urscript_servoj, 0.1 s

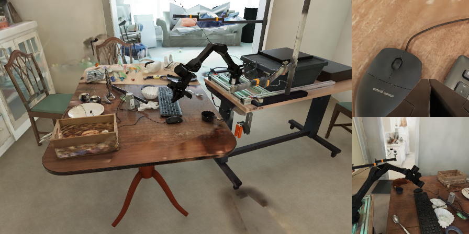R joints 20 135 104 -19 1 1, 568 201 120, 61 20 -76, 31 -95 0, 0. Camera 1007 1400 758, -31 -81 -51, -93 35 0
servoj([0.3465, 2.3607, 1.8207, -0.3277, 0.0230, 0.0236])
rq_move(255)

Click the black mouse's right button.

servoj([0.3507, 2.4787, 1.9215, -0.3220, 0.0039, 0.0058])
